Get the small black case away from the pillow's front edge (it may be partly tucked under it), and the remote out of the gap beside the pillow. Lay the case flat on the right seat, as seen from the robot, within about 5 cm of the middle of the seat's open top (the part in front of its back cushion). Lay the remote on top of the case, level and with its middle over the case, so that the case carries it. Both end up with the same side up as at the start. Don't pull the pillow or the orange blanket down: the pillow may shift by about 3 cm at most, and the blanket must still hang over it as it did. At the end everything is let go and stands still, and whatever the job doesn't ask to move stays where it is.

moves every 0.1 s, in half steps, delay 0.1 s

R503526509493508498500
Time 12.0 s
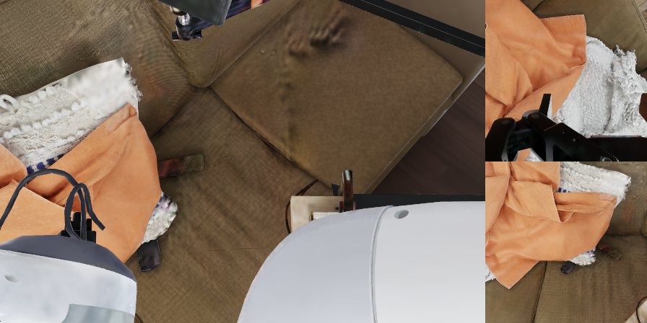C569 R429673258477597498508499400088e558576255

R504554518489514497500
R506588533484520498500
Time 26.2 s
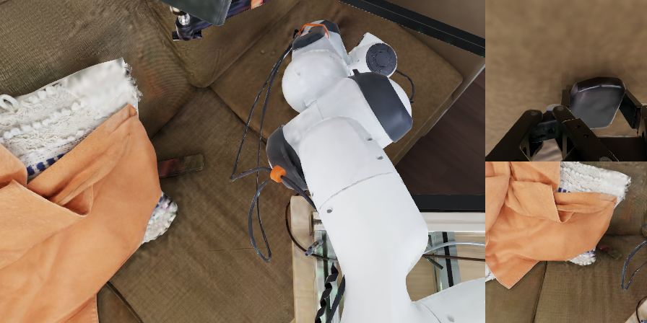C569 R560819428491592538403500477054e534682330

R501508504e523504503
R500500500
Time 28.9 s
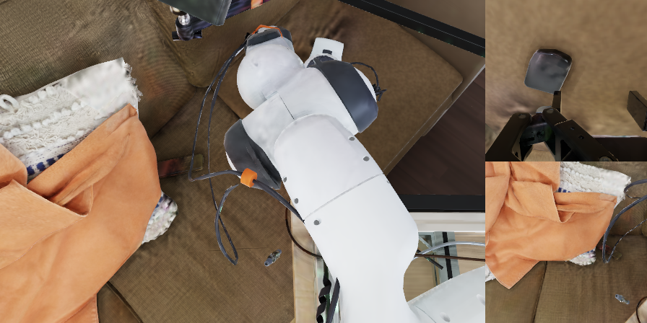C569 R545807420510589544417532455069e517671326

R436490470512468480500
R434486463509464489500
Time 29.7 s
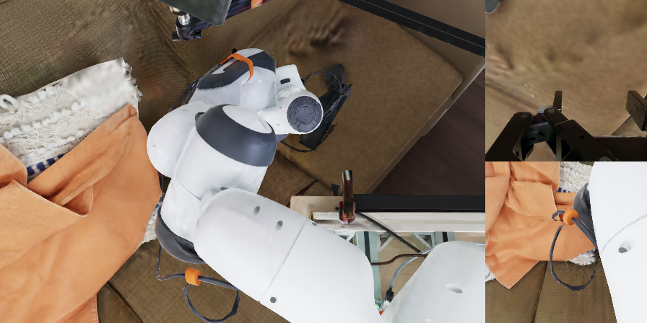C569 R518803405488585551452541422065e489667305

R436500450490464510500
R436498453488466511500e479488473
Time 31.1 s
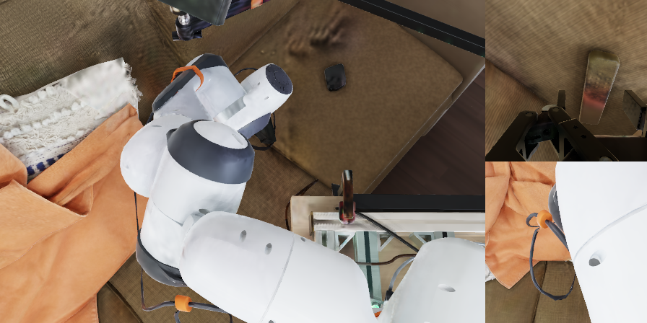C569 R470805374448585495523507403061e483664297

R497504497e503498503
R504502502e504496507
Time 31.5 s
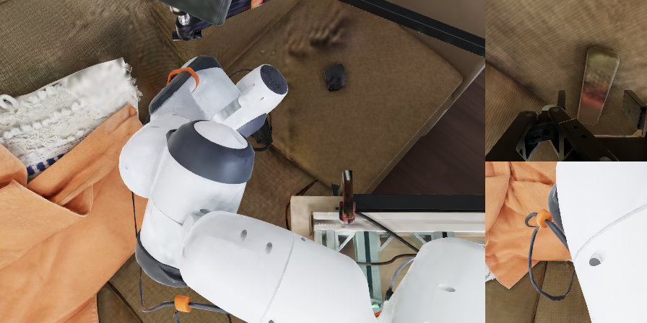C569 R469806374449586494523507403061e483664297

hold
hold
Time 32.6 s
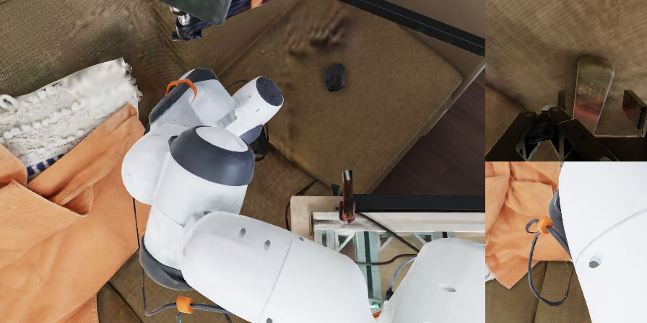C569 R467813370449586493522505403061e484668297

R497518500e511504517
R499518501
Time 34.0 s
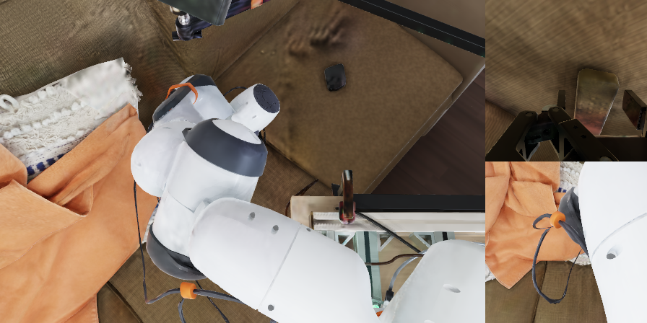C569 R466819370449586494522506403061e487670301

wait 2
R500498500500500500460
R500498500500500500460
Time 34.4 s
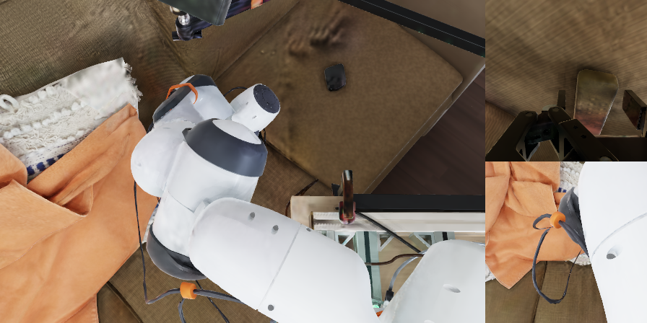C569 R466819370449586494522506403060e487671301

R500500500499500501460
R500500500499500501460
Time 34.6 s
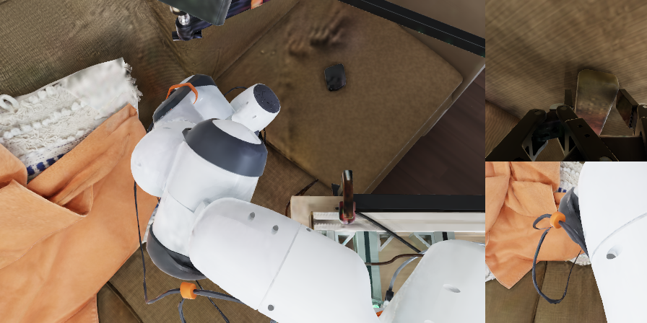C569 R466818370449586493522505403045e487670301

R498500504500502500460
R500500503500502500461
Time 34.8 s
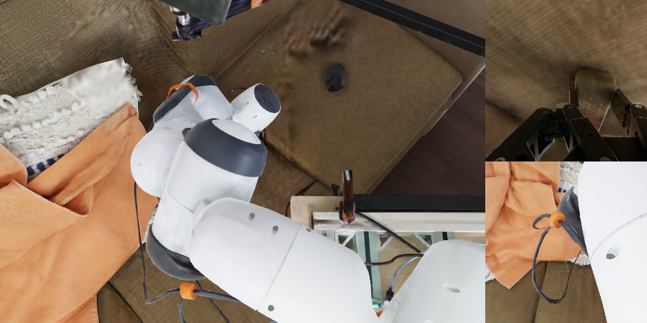C569 R466818369449586493522505403039e487670301

R500500503500500500461
R500500503500500500461
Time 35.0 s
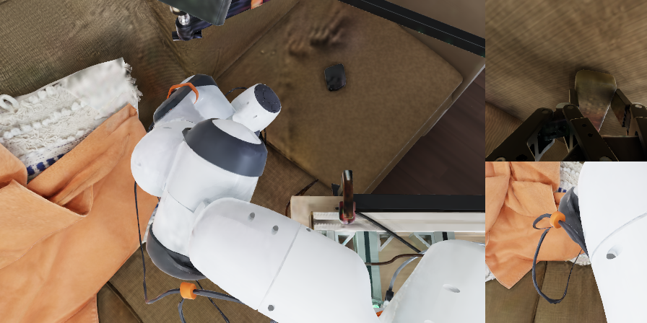C569 R466818370449586493522505403039e487670301

hold
hold
hold
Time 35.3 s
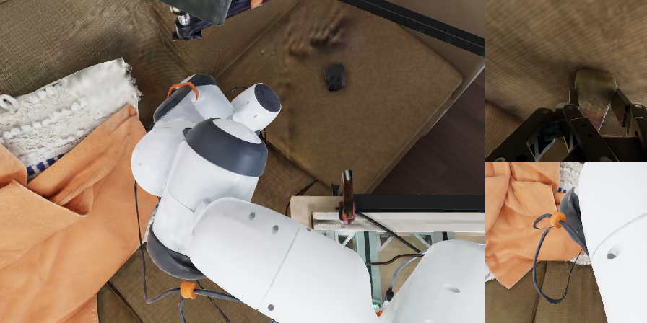C569 R467818370449586493522505403039e487670301

hold
R516490502500502500490
R534478504500504500490
R566468509500506500490
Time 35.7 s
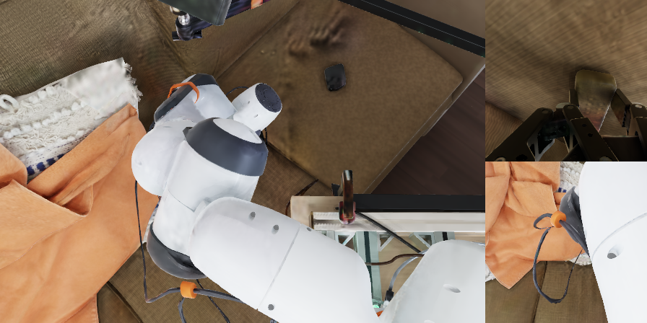C569 R468818370450586494521505402039e487670301

R580464512501506501490
R600464512503512503490
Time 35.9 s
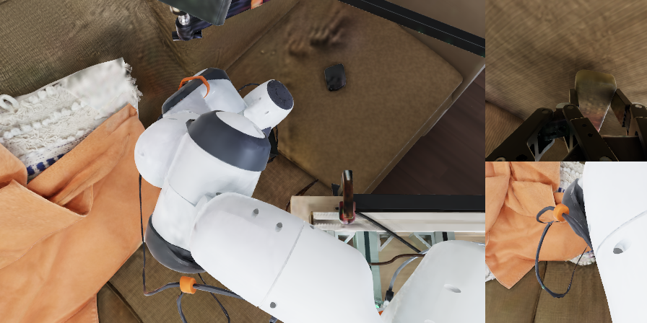C569 R476815372450586495519505402039e488666303

R604460511504516504490
R607456508506522503490
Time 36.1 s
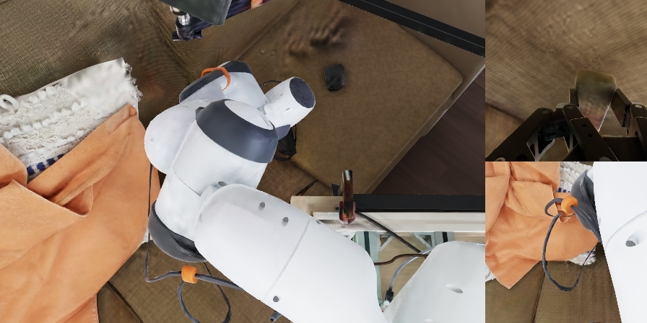C569 R487811373449586498513506401039e489663306

R604454508506528503490
R603458513503532503490
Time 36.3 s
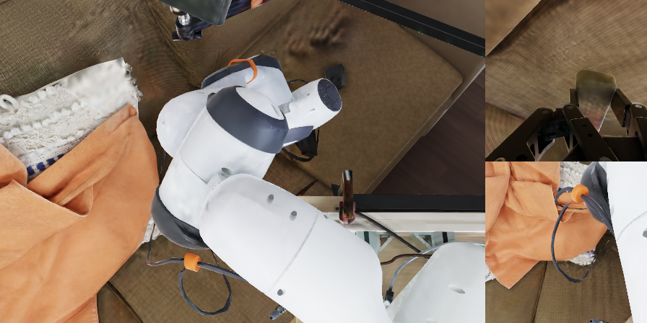C569 R498807375449586505504508400039e491659308

R604460517501534504490e507488507
R600464527500536506490e508502509
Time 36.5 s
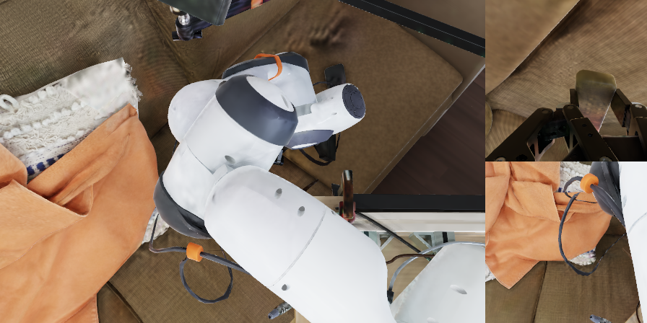C569 R510803376449585511491508401039e493656310

R593470525498538504490
R571482529497538503490
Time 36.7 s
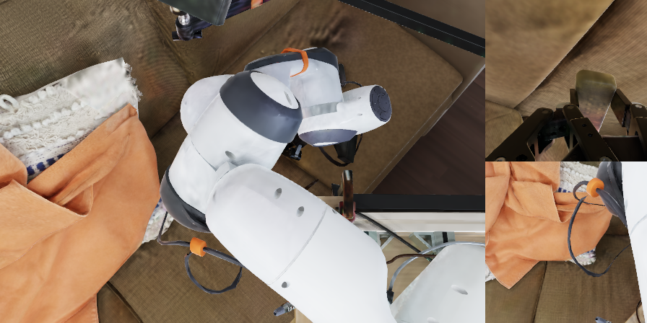C569 R521800379450585518477507403039e495656312

R561486541499538501490
R548494545500538500490e514506512
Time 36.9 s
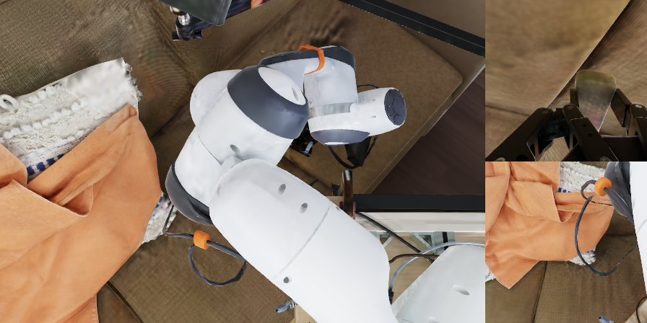C569 R528798383452585524463506407039e497656314

R540500545500538500490e507510507
R531506545499538499490
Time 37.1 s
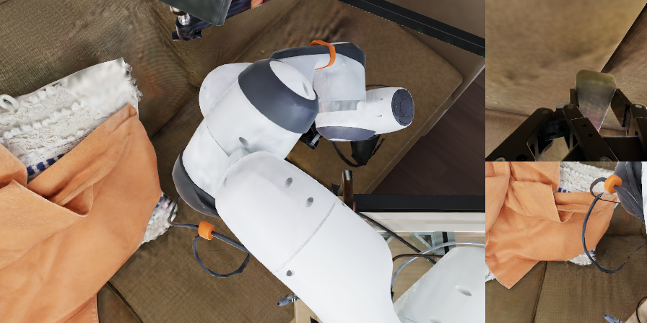C569 R533798388456584531450505413039e499656316

R531510547499538499490
R527512552499538499490
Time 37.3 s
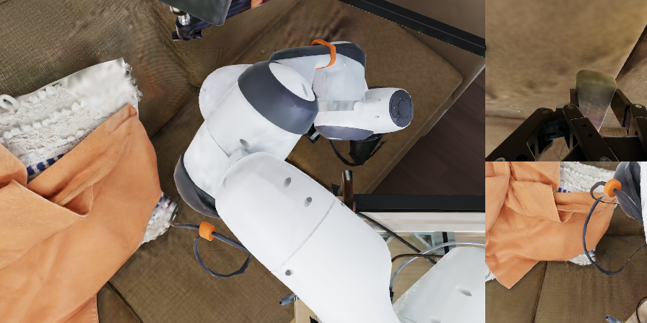C569 R537798392461585536439505421039e499658316

R527514552497538500490
R530516555497538500490
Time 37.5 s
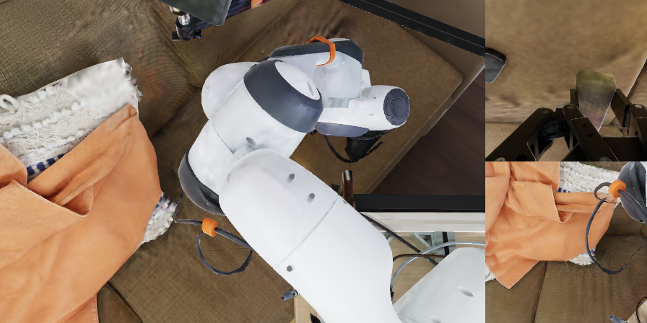C569 R540800397467585540428504431039e501659317

R534514559499538499490
R541516558499534499490e539518526
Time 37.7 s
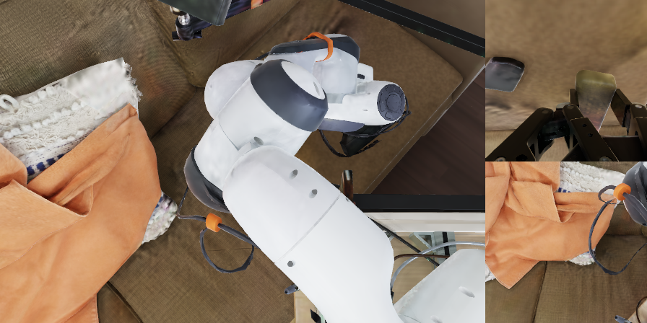C569 R543801403473586543419504442039e503661319

R545516556500530500490e547518532
R541510546500518500490
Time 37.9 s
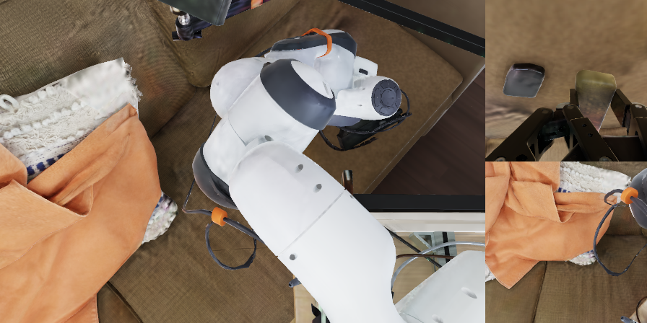C569 R547803409479586546412504452039e506663321

R536508532500506500490
R512506510
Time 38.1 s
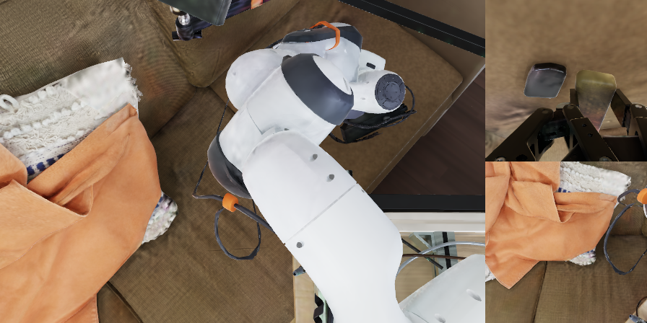C569 R552804413481586547410504457039e511665324

hold
R496498498
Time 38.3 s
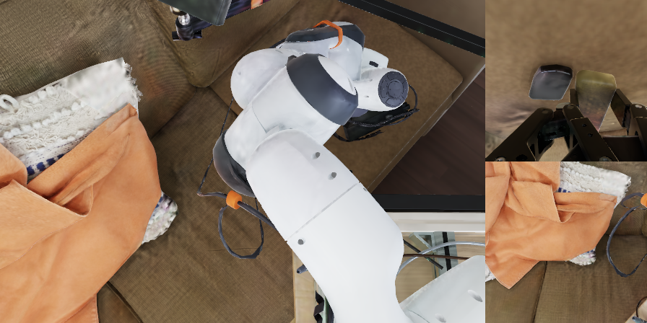C569 R553804414481586547410503457039e512666325

hold
hold
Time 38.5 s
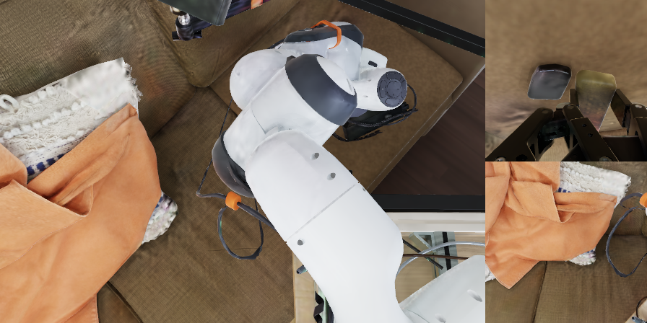C569 R553804414481586547410503457039e512666324

hold
hold
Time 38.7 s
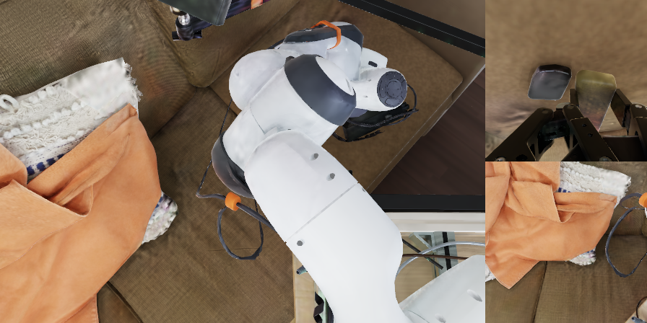C569 R553804414481586547410504457039e512666324

hold
R528506504
R551510507
R559516510
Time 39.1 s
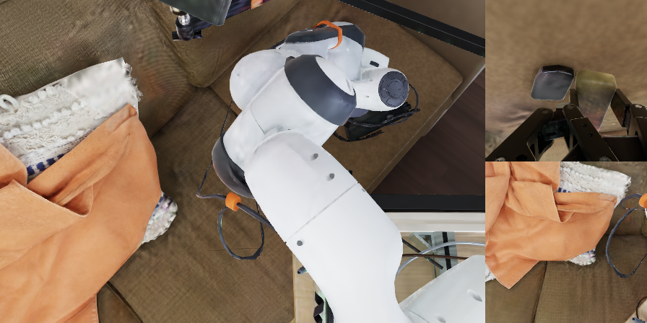C569 R556804414482586547410504457039e513666325

R539522510e549510522
R521520508e539504518
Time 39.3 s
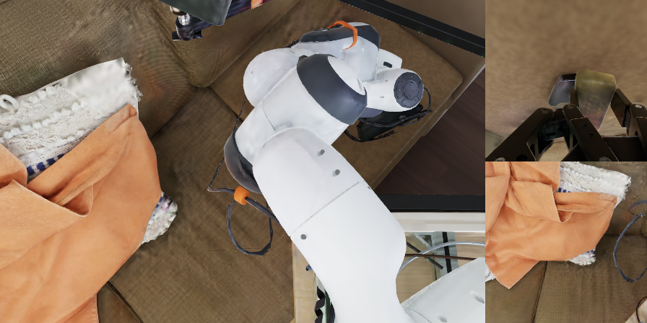C569 R562806415481586547410503457039e517668327

R515520505
R518516505501502499490
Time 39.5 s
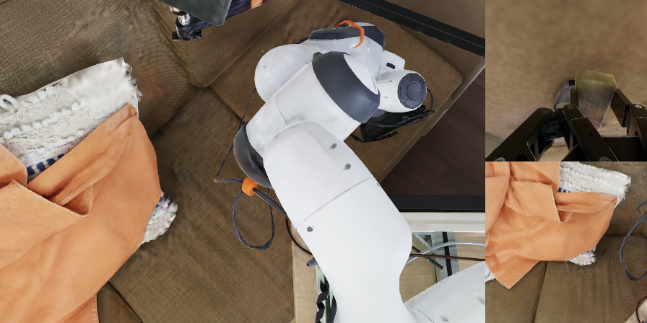C569 R564808415481586547410503457039e520669328

R513514502
R506514503e527498511
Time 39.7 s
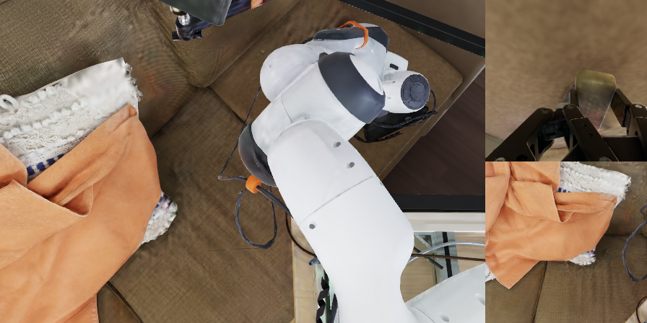C569 R566809415482586547409504458039e522670329

R501512504e532496514
R506514506
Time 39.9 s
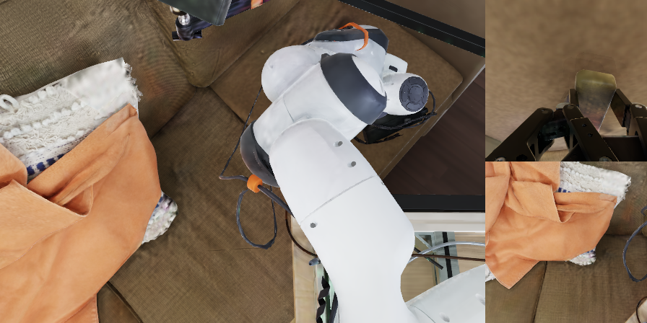C569 R566811415482586547409504458039e523670329

R507514504
R501516499
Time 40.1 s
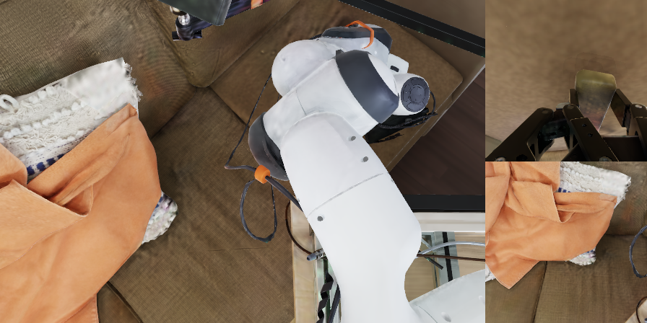C569 R567811416482586548409504458039e526670330

R496510501e515502505
R501502504e517496506
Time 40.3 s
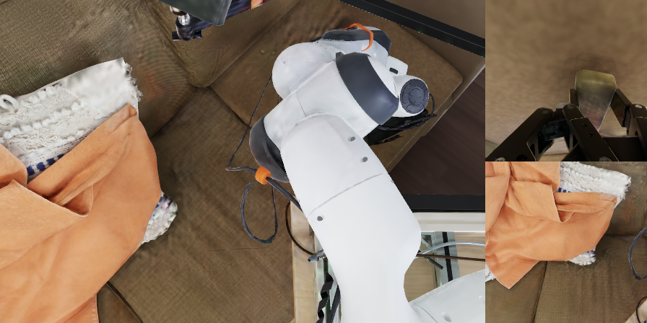C569 R567813415482586547409504458039e526671330

R501500504
hold
